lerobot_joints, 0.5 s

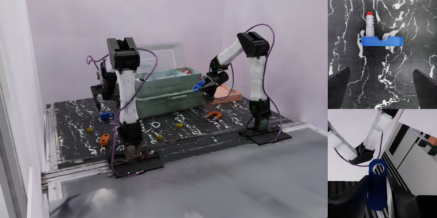R joints 10 101 62 -71 -74 44, 208 -94 181, -27 93 -27, -84 -36 -41, 26. L joints 0 95 60 -18 -2 -4, 401 312 76, 61 5 -79, 9 -100 1, 90. Camera -919 553 583, 86 -35 -37, -38 -93 0
{"right_j1.pos": 10.2, "right_j2.pos": 101.4, "right_j3.pos": 61.7, "right_j4.pos": -70.5, "right_j5.pos": -73.9, "right_j6.pos": 43.5, "right_grip.pos": 28, "left_j1.pos": 0.4, "left_j2.pos": 94.6, "left_j3.pos": 60.2, "left_j4.pos": -17.8, "left_j5.pos": -2.5, "left_j6.pos": -4.4, "left_grip.pos": 100}

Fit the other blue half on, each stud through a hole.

{"right_j1.pos": 10.2, "right_j2.pos": 101.4, "right_j3.pos": 61.7, "right_j4.pos": -70.6, "right_j5.pos": -73.9, "right_j6.pos": 43.5, "right_grip.pos": 0, "left_j1.pos": 0.4, "left_j2.pos": 95.6, "left_j3.pos": 60.3, "left_j4.pos": -14.5, "left_j5.pos": -1.4, "left_j6.pos": -3.4, "left_grip.pos": 100}
